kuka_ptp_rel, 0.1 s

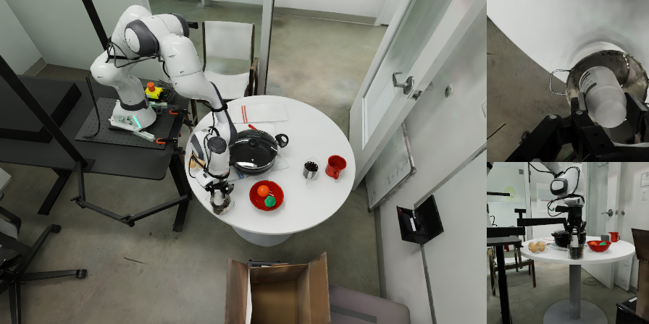R joints -16 41 -21 -116 21 152 40, 448 -377 107, -5 -4 -100, 100 -4 -5, 37. Camera 607 -929 1171, -5 57 -82, 99 10 1

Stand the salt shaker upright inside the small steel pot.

PTP_REL {A1 -0.22, A2 0.62, A3 0.31, A4 0.20, A5 0.22, A6 0.46, A7 -0.12}
GRIP(0.0)
